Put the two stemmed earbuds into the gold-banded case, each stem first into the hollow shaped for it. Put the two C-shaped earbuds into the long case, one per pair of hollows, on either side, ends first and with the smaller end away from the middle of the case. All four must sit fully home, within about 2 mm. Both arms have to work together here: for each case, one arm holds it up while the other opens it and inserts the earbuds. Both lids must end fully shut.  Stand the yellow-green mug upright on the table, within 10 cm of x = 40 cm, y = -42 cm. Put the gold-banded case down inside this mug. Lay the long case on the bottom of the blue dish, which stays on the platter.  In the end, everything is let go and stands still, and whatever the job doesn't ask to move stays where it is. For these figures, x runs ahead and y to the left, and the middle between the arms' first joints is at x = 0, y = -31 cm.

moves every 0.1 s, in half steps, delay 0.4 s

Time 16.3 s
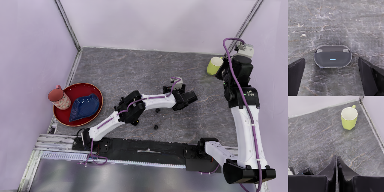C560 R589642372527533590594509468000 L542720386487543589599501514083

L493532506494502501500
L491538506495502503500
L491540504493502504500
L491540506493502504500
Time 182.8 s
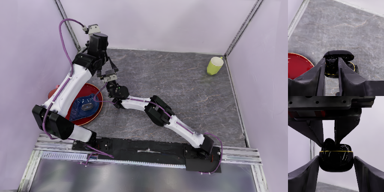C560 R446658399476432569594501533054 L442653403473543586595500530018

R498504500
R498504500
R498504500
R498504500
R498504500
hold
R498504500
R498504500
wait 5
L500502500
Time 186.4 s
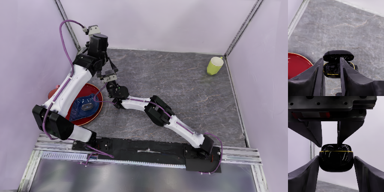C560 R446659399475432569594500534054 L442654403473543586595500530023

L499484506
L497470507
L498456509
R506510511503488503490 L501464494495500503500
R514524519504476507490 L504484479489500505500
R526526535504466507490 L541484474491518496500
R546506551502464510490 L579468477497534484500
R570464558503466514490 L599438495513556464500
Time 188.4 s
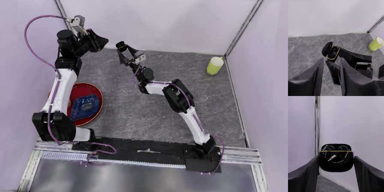C560 R470658419452437561579498561054 L453636409552508585579459455023

R516468500502502508490 L563496507503520497500
R516468500502502508490 L538490506503512497500
R516470500503502505490 L520488508502508498500
R515478501503502505490 L513488505502506498500
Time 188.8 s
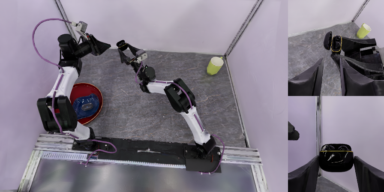C560 R472655419450437559578498563054 L456646412574501568562459433023

R511490504 L513488505502506498500
R505500503 L513492503500506498500
R500504502 L513492503500506498500
L511494504
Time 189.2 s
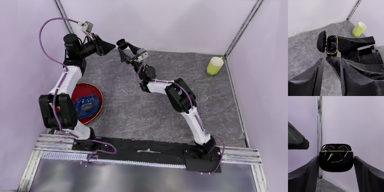C560 R472652418451435558577499564054 L461647412577500564559460430023

L508498500
L504500499
hold
hold
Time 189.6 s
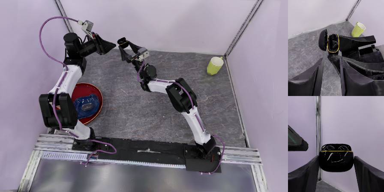C560 R473651418452435558578499563054 L462646413577500563558460429023

hold
hold
R498506500
R498506500
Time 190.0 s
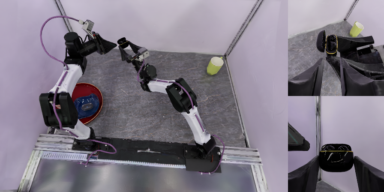C560 R473651418452434558578499563054 L463645413578499562557459428023

R496506501
R497506503
R497508503
R496506501
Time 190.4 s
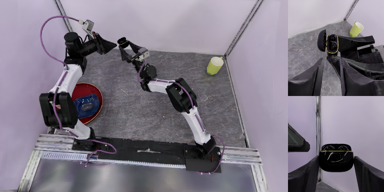C560 R474650418452434558578500563054 L463645412578499562557459428023

R496506501
R496506501
R496506501
R496506501
R498506500
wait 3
L500500500500500500540
L500500500500500500540
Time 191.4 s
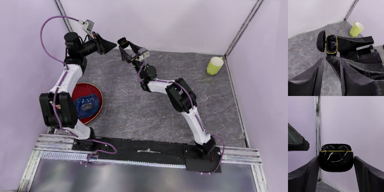C560 R474651418453434558578500563054 L463645412578499562557459428023

L500500500500500500534
L500500500500500500508
L500500500500500500505
hold
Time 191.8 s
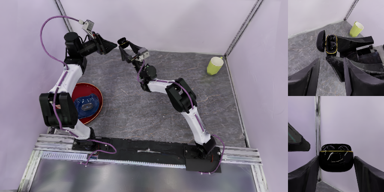C560 R474651418453434558578500563054 L463645412578499562557459428035

hold
hold
L518506517
L537512531502502502500
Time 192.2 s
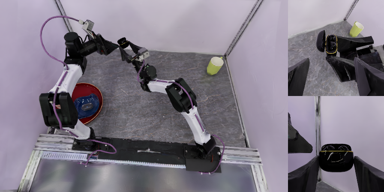C560 R474651418453434558578500563054 L463645413578499562556459428069

L547510539
L546506541
L529496528502494502500
L520486518504492501500
L513484503504492501500
L511484495504494501500
L510482488
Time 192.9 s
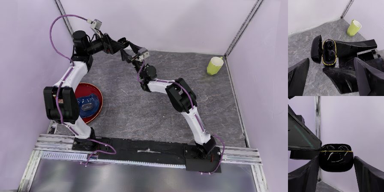C560 R474651418453434558578500563054 L471648417581501559553458427069

L512478481
L513476475
L516474470
R496504501 L515474466
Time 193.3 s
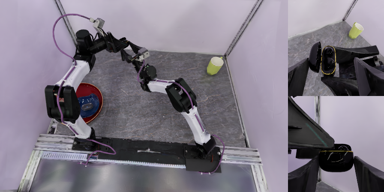C560 R474651418453434558578500563054 L473648418579500561555459428069

R497506503 L517480466
R495508505 L515484466
R495510505495500497490 L515488468
R495508505 L514494470498506500500
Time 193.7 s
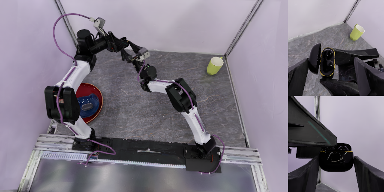C560 R474650418454433558578500563054 L474646418578500563557459429069

R497508505 L512498473496506501500
L504502479496506501500
L497504484
L488508492
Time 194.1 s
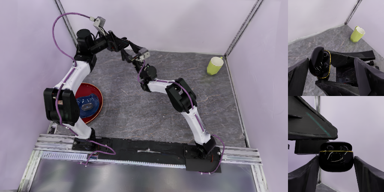C560 R474650418454433557578500563054 L475644417577499564558461429070

L483512498
L482514500496506499500
L484514503
L485518507
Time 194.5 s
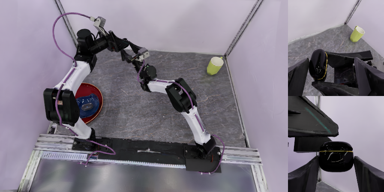C560 R474651418453434558578500563054 L475644417577499564558461429070

L484520510
R504494499 L482522512
R505492497 L480522513
R505490497 L482520512
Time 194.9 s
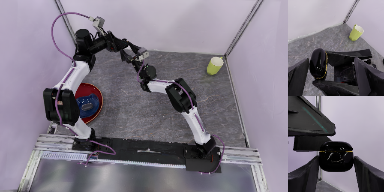C560 R473652418452435558577499563054 L474644416578499562557461428070

R505490497 L484518512
R503490495 L488516511
R503490495 L488518511
R503490495 L488518511
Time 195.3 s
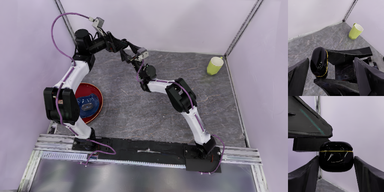C560 R473652419452436559578500563054 L473645417579499561556461427070

R503490495 L488518511
R503492495 L488518509
R503494497 L491514506
R502496498 L497508503
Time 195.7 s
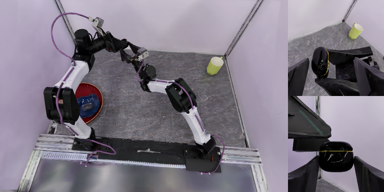C560 R473652419452436560578500563054 L473645417580499560555461426070

hold
hold
hold
hold
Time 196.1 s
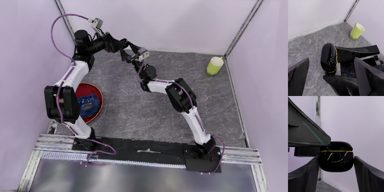C560 R473651418453434559578500563054 L471648418579500562556460428070

L495498505
L490498510500498502500
L490496512
L489494515
L491490516
L492486518
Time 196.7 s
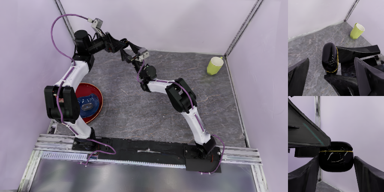C560 R473651418453434558578500563054 L471648418579500561556460428070

L492484518
L491482516
L492480512506500501500
L494478510506500501500
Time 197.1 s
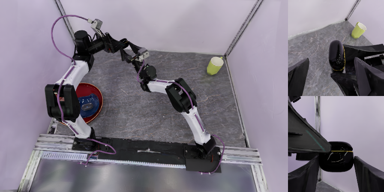C560 R473651418453434558578500563054 L470650420578501562557458429070

L497476507506500501500
L497474507508500500500
L499472506508500500500
L499472506508500500500
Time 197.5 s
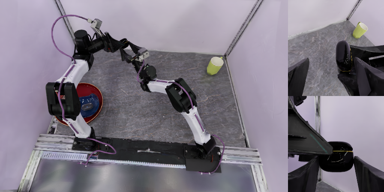C560 R473651418453434558578500563054 L469651422578502562557457430070

L499476504506500501500
L498486502
L498496500
hold
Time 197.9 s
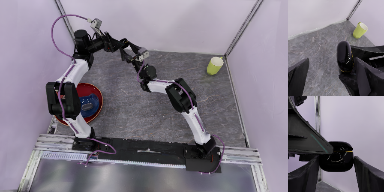C560 R473651418453434559578500563054 L469651422578501562557458429070

hold
hold
hold
L503506497
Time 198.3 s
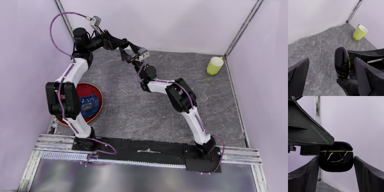C560 R473651418453434559578500563054 L468648423578499562557460428070

L505508497
L502510500
L498512500
L498514502
L497514505
L495516505
L495514505
L495510505
L497508505
L499506504
L499504504
L498504502
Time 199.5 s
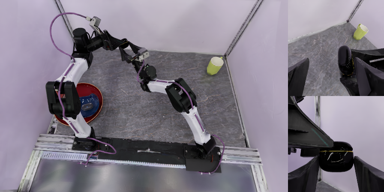C560 R473651418453434559578500563054 L468649424578500562557459429070

L498502502
hold
L498502502
hold
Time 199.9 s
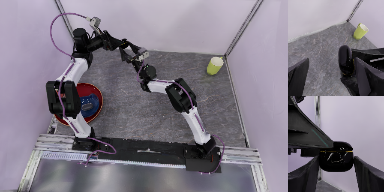C560 R473652419452435559578500563054 L467650424579500562556459429070

hold
hold
L498504500
L500504500
L498504500
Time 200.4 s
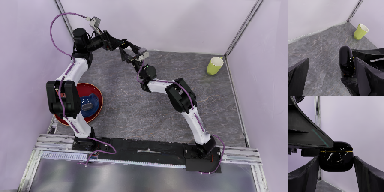C560 R473652419452435559578500563054 L467650424579500562556459428070

L500504500
L500506500
L500504500
L500504500
L500504500
L500504500
L500504500
L500504500
L500504500
L500504500
L500504500
L500504500
L500504500
L500504500
hold
L498506500
L498506502
L497508503
L495508505
L495508505
R502496500 L495508507
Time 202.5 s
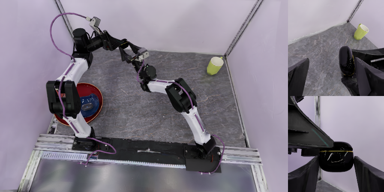C560 R473652419452435559578500563054 L467650424579500562556460428070

L493508508
L493506508
L498504502
L504502499
L505500497
L507498494
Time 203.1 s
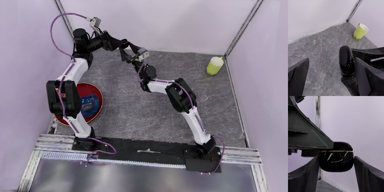C560 R473652419452435559578500563054 L468650424579499561556460427070

R502496500 L510494490
R502496498 L513490487
R502496498 L514488481
R502496500 L515488476
R502496500 L518486471
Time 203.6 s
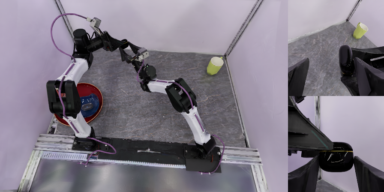C560 R473652419452435559578500563054 L468651424579500561556460427070

R502496500 L520484469
R502496500 L523484466
L525484464498506498500
L527486463496506499500
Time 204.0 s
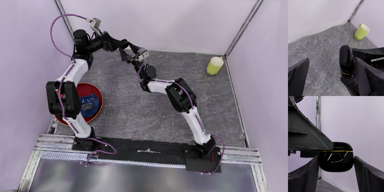C560 R473652419452435559578500563054 L467651423577500563558460429070

R501502504 L526488468496508499500
R499504504 L526490470496508499500
R499506506 L526492470496510499500
R499506506 L526492470496510499500
